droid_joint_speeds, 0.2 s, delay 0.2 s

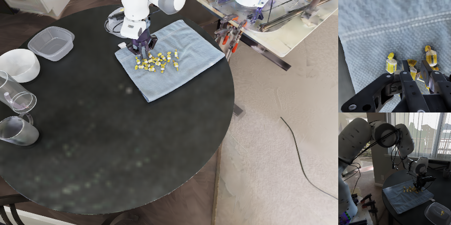R joints -21 45 15 -102 -19 143 -68, 644 -77 37, 0 -1 -100, -96 28 0, 24. Camera 973 466 695, -30 -34 -89, -75 66 0

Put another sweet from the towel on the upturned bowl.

[0.03, 0.04, -0.01, 0.02, -0.01, 0.02, 0.03, 0.74]
